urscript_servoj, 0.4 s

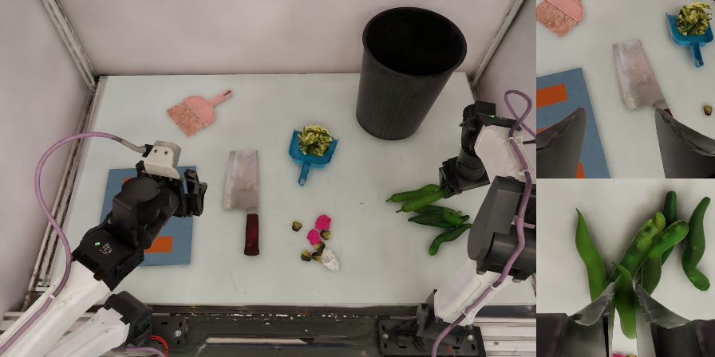R joints -13 99 73 -57 12 63, 314 -386 92, 7 -24 -97, -98 -22 -2, 16. L joints -32 41 35 -16 -16 -9, 257 191 221, 90 -26 -34, -25 -97 8, 62. Camera -174 6 968, 51 3 -86, 2 -100 -2
servoj([-0.2315, 1.7291, 1.2820, -0.9983, 0.2174, 1.1071]) # right
rq_move(207) # right
servoj([-0.5632, 0.7092, 0.6129, -0.2714, -0.2708, -0.1657]) # left
rq_move(65) # left

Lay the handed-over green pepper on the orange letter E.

servoj([-0.2340, 1.5540, 1.2442, -0.9723, -0.0900, 0.8869]) # right
rq_move(254) # right
servoj([-0.4314, 0.9196, 0.6397, -0.1366, 0.1842, -0.3126]) # left
rq_move(70) # left
